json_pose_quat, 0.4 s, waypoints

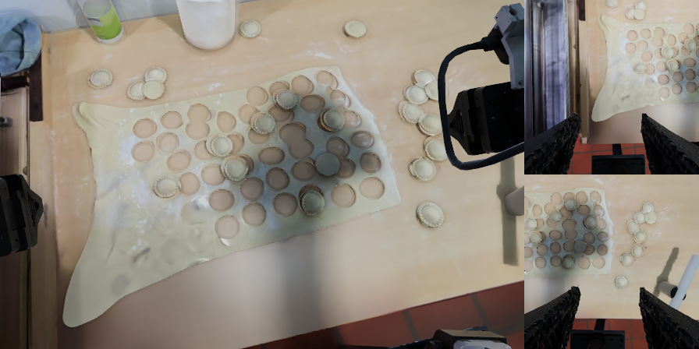R 276 -278 280, 42 1 -91, -1 -100 -1, 64. L 272 259 297, 44 -3 -90, -3 -100 1, 64. Camera 94 23 696, 37 -8 -92, -21 -98 0
{"right": {"position": [0.276, -0.278, 0.280], "rotation": [0.005, -0.976, 0.004, -0.217], "gripper": 0.064}, "left": {"position": [0.272, 0.259, 0.297], "rotation": [0.010, 0.973, -0.015, 0.228], "gripper": 0.064}}

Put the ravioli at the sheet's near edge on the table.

{"right": {"position": [0.251, -0.306, 0.125], "rotation": [-0.006, -0.985, 0.131, -0.110], "gripper": 0.063}, "left": {"position": [0.281, 0.133, 0.224], "rotation": [0.014, 0.977, -0.119, 0.178], "gripper": 0.063}}
